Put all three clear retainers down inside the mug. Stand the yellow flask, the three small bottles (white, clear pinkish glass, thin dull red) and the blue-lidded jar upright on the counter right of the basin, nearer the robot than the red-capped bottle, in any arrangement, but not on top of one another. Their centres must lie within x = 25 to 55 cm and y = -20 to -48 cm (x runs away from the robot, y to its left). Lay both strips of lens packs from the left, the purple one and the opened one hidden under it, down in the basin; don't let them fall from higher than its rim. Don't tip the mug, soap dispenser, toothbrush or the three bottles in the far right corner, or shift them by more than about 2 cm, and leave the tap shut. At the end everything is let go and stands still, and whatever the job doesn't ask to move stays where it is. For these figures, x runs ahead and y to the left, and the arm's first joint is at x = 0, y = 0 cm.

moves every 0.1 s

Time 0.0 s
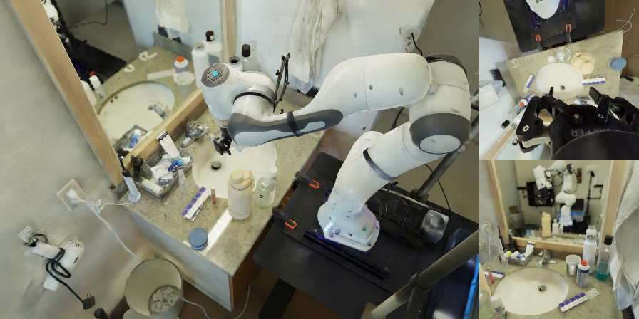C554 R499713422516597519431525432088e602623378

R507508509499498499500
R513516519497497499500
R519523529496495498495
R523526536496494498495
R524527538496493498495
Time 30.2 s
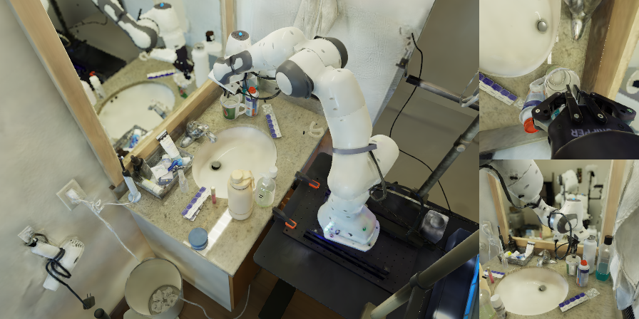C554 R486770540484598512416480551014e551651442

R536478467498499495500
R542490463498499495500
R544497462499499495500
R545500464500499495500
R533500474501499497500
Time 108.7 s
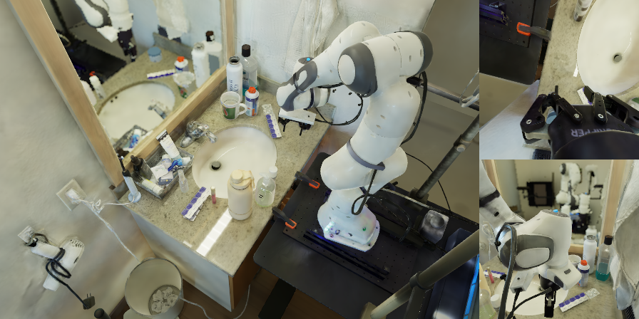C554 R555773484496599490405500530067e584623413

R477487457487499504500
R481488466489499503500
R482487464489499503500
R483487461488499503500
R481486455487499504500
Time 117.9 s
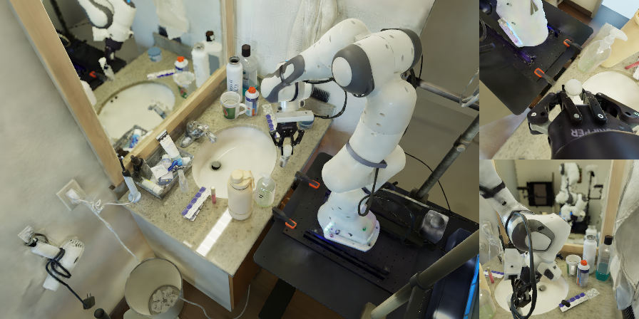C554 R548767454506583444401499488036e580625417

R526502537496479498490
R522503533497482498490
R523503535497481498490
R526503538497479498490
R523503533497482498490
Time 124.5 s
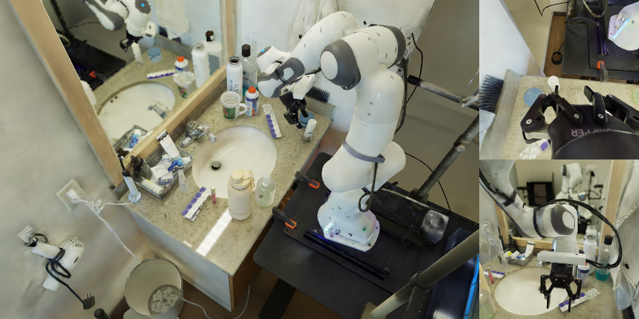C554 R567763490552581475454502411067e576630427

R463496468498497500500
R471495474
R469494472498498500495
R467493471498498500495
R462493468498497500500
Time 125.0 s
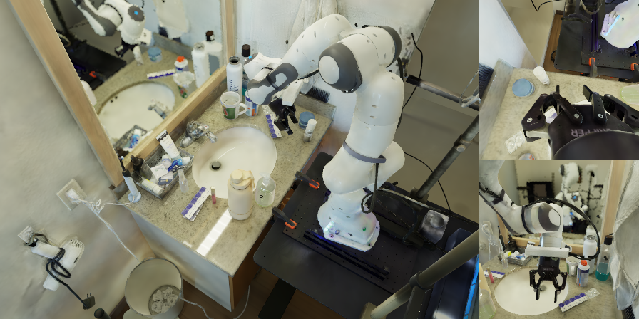C554 R555763482553582477459501409062e573629424

R470494474
R469493473498498499500
R468493472498498499500
R463493469497497499500
R470493475498498499500
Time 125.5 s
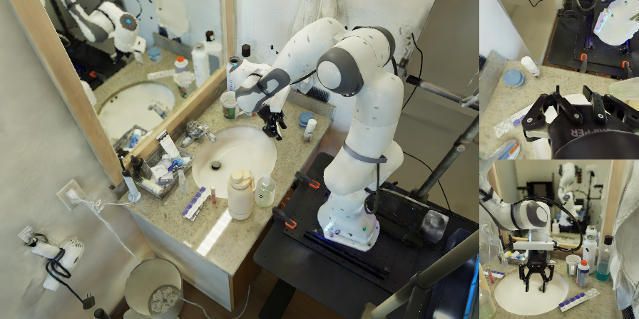C554 R543762474554582481464501407062e570629422

R468492475498498499486
R465491475498498499486
R460491472497497499489
R467492478497498499500
R465492477497498499500
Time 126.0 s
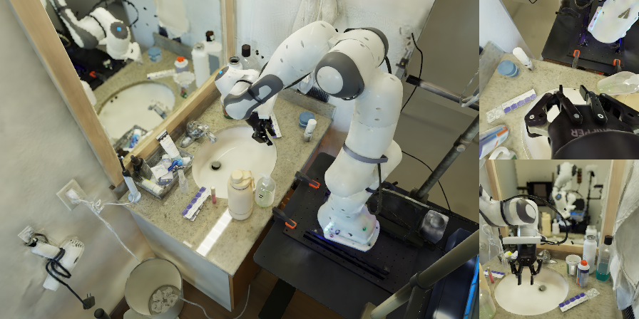C554 R532761465555582484470502405048e567629419

R463493476497498499500
R458494473497498499500
R466495478497499499500
R464496476497498498500
R462497474496498498500
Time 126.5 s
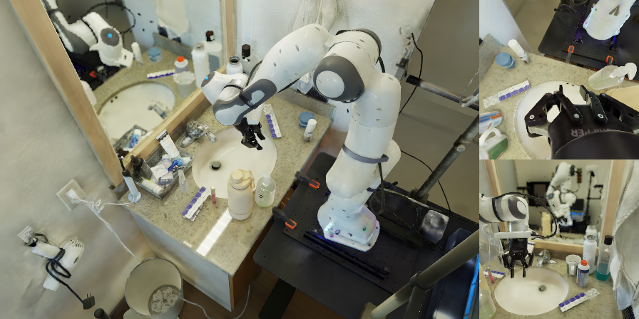C554 R521759458556582488475503403048e565629418

R457497471496498498500
R465498476496499498500
R464498475496498498500
R463498473496498498500
R458498469496498498500
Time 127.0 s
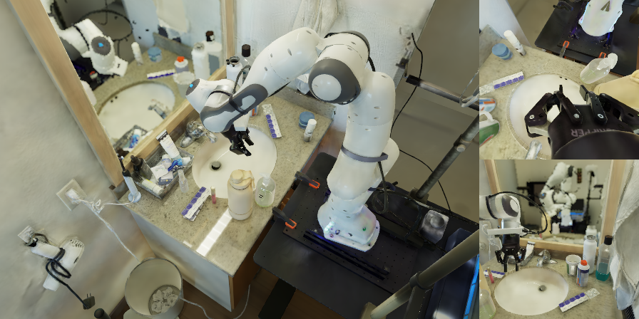C554 R511758451556582491480502402048e561631418

R466498474497499498500
R465499472497498498500
R464500470496498498500
R460501466496497497500
R468501472496499497500
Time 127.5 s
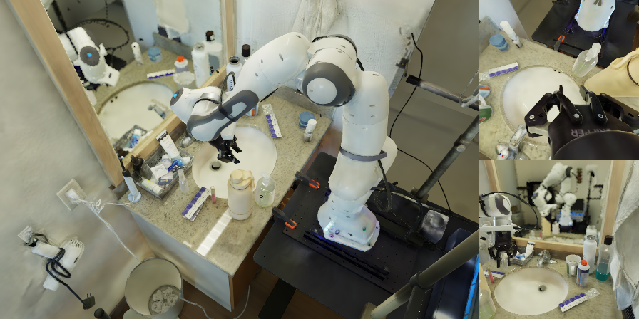C554 R498758441556583494486503401048e555633417

R467503470496498497500
R467504468497498497500
R463505464497497497500
R471504471497498497500
R472506470497498497500
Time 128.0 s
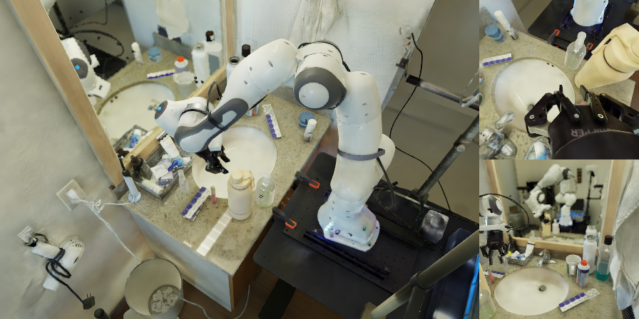C554 R488760431556582496491502400048e548637417

R474507472497498497500
R475508472497498497500
R477507473498498497500
R481506479498499497500
R485505482499499497500
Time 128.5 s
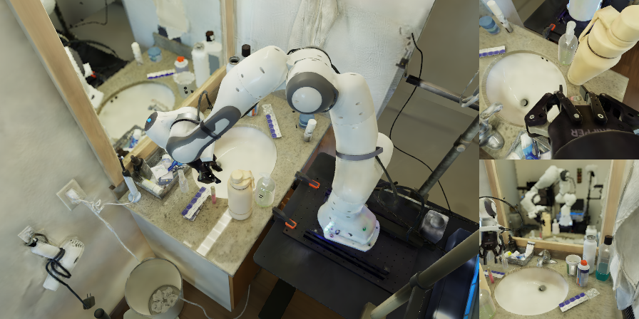C554 R482763423556583497494501400048e543640417

R487504485499499497500
R489504487499499497500
R489503488499499497500
R490503489499499497500
R490503489499499497500
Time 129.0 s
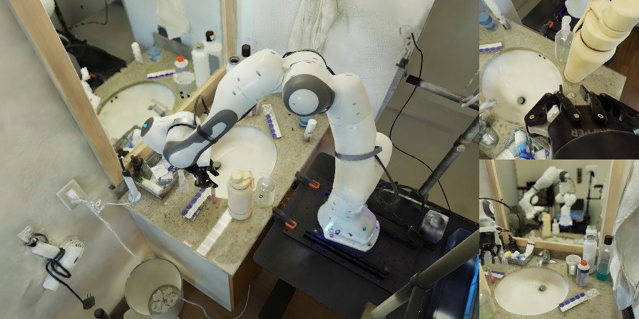C554 R479764419556583498495500400048e541642417

R490503489499499497500
R491503490499499497500
R493502492500499497500
R494501495500499497500
R495500496500499497500
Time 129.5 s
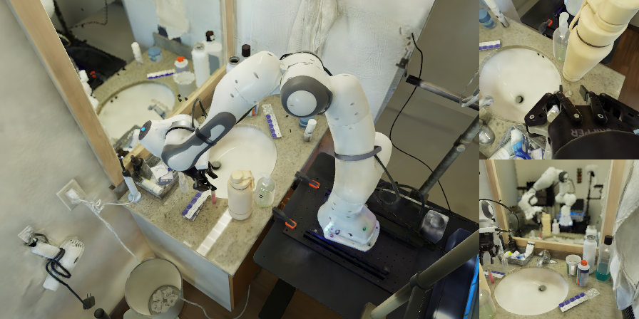C554 R478765417556583498496500400048e540643416

R495499497500500497500
R496499497499500497500
R496500497
R497501498
R498501499
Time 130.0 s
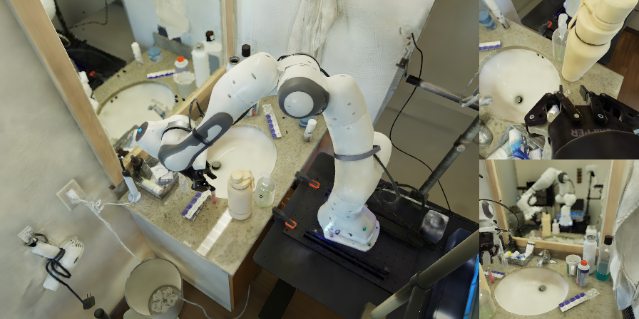C554 R477765416558581497496500400048e538645417

hold
hold
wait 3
R501506500
R501513500
R501520499
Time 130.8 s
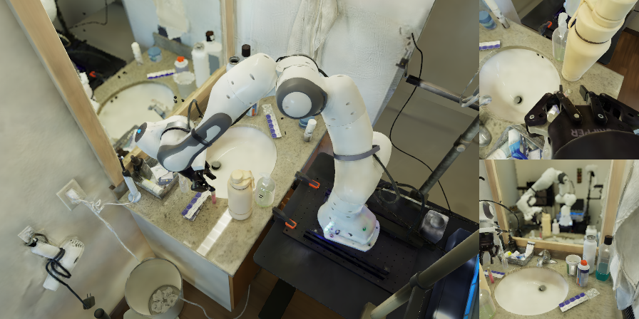C554 R477766416559581497496499400048e537646417

R500525499
R498523499
R497522500
R496519500
R495517501
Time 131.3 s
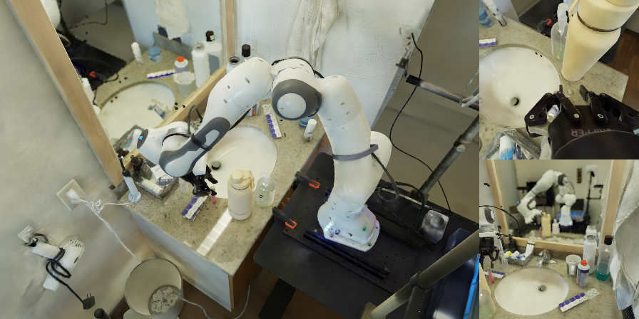C554 R478772416560580497497499400048e535649419

R495516501
R495513502
R495513502
R495514502
R495515502
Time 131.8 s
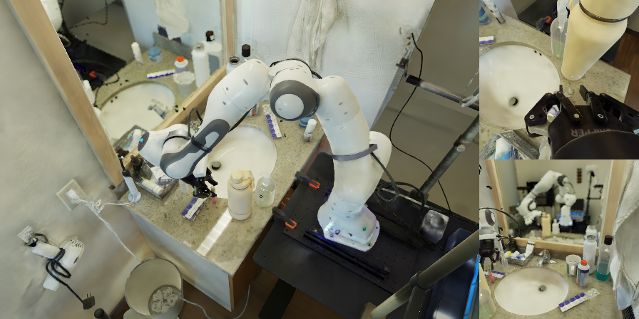C554 R478775415560580497497499400048e534650419

R495513502
R495510502
R495508503
R495507503
R496505502
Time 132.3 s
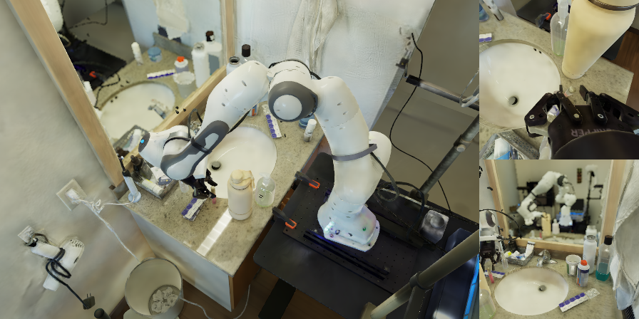C554 R477777416559581497496500400048e533651419

R498504501
R500502500
hold
hold
hold
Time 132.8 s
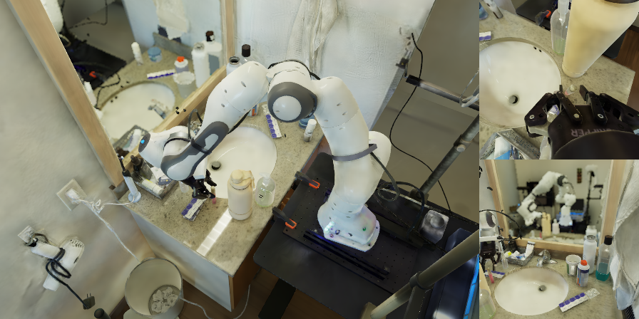C554 R476778416558581498496500400048e533651419

R501500500500500500460
R501500499500500500460
R501500499500500500460
R501500499500500500465
R501500500500500500474
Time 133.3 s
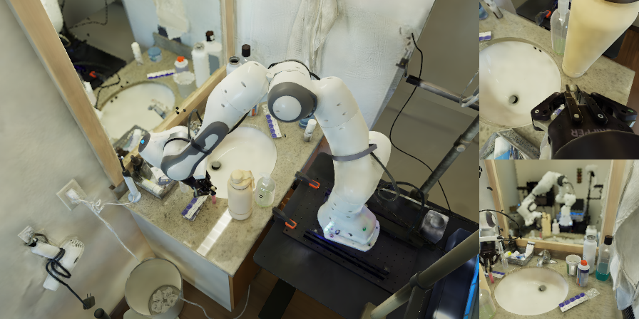C554 R476778416558581498496500400018e533651419

R501500500500500500482
R501500500500500500482
R501500500500500500482
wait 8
R502488501
R503476502
R512473514
R522473525
R530475533
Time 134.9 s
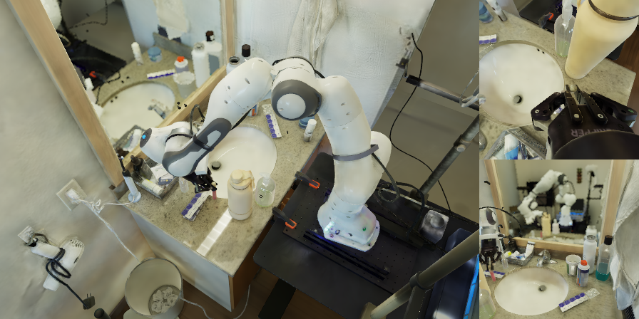C554 R478774420558582499496501400018e536648419

R535480537
R536484538
R535487537
R524490525
R523492526
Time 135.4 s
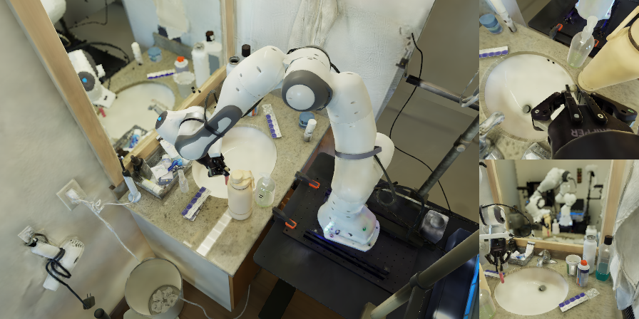C554 R490771434559581496494500400018e543642421

R524492528
R528492535
R522493528
R523493530
R524493532
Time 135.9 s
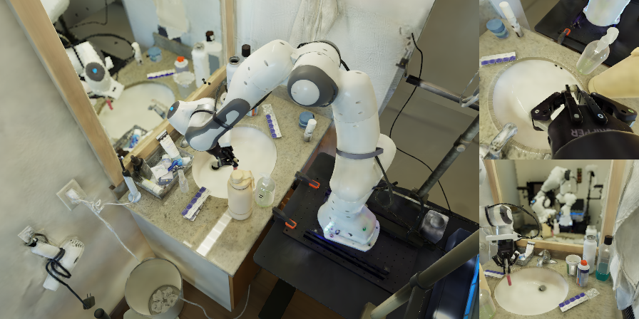C554 R498770444559581496494499400018e548639422

R527493536
R521493528
R522493529
R523494531
R527494536
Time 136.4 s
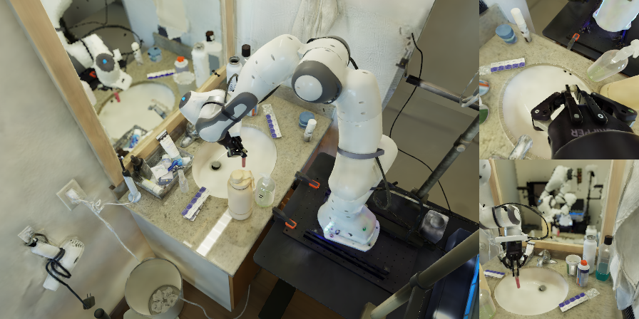C554 R507770456559581496495500400018e552637424

R521494528
R522495529
R523495531
R526495536
R520495528
